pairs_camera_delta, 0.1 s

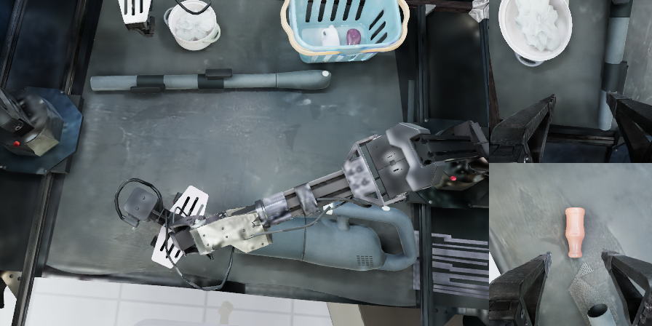R -155 121 828, -43 2 90, 45 -86 23, 57. L -202 -303 852, 12 26 96, 7 96 -27, 56. Camera 906, 1 -25 -97

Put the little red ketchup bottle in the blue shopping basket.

R: position x=-16 y=-1 z=+29 rotation rx=-0.1 ry=+0.8 rz=+1.1 grip=+1 | L: position x=+0 y=+0 z=+0 grip=+1
